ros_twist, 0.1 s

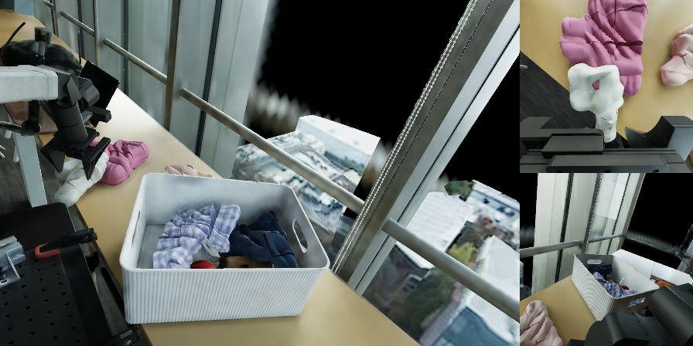R 348 373 68, 19 21 -96, 73 -68 0, 74. Camera 272 -377 537, 62 62 -48, 77 -59 23

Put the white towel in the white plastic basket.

twist: {linear: {x: -0.001, y: -0.001, z: -0.069}, angular: {x: -0.06, y: 0.01, z: 0.00}}
gripper: {position: 0.074}
